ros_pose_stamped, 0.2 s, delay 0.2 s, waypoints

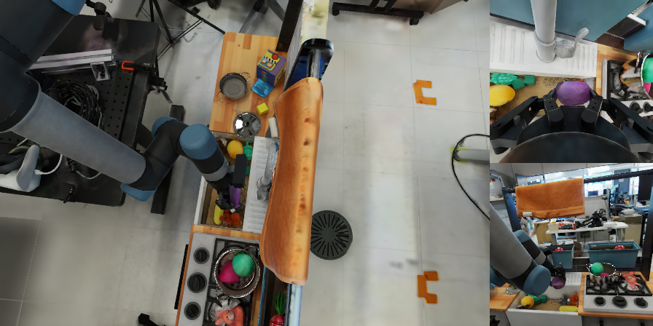R 661 -188 60, 29 -32 -90, 4 -94 34, 63. Camera 715 -261 922, -3 21 -98, 99 15 0
pose: {position: {x: 0.6613, y: -0.1876, z: 0.0600}, orientation: {x: 0.974, y: 0.046, z: 0.140, w: 0.170}}
gripper: {position: 0.0631}

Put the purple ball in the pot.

pose: {position: {x: 0.6734, y: -0.3216, z: 0.1532}, orientation: {x: 0.978, y: 0.101, z: 0.137, w: 0.119}}
gripper: {position: 0.0229}
